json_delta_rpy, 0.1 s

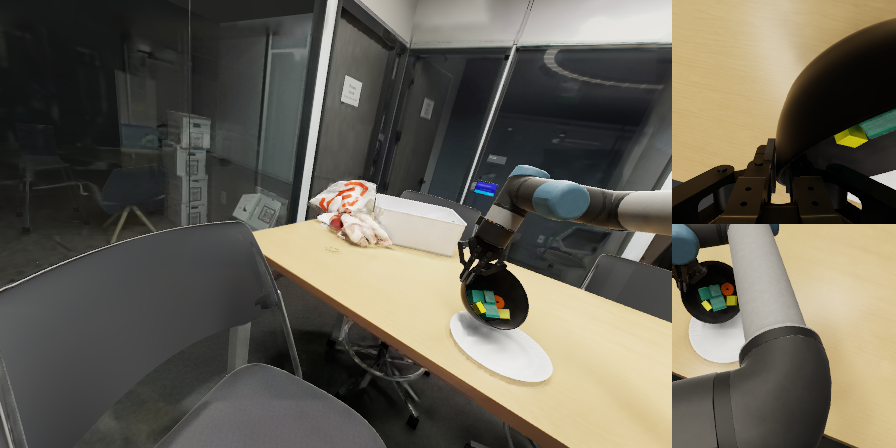R 683 76 140, -3 23 -97, -55 -81 -18, 6. Camera 93 543 442, 93 -15 -33, -10 -98 18

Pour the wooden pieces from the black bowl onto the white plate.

{"arm": {"position": {"x": -6.3, "y": 0.5, "z": -1.9}, "rotation": {"roll": -0.3, "pitch": -3.6, "yaw": -0.1}, "grip": 0.00}}
